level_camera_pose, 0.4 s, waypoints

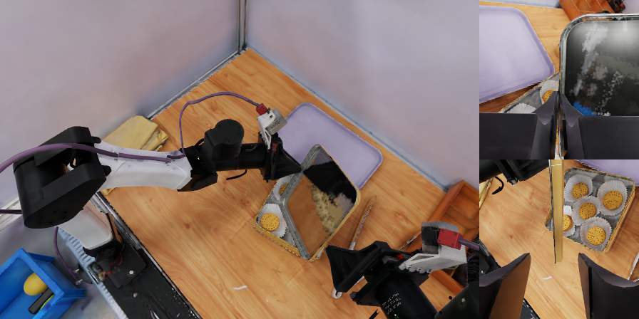R 181 487 60, -17 50 85, 90 44 -8, 51. L 135 592 264, 98 14 13, 18 -50 -85, 2. Camera 764, 0 90 43, 100 0 0
R545622265483550585590544492051 L534648316598514513518450415002

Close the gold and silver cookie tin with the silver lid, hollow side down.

R543629275483551584590544491050 L533648316598514514519450416000
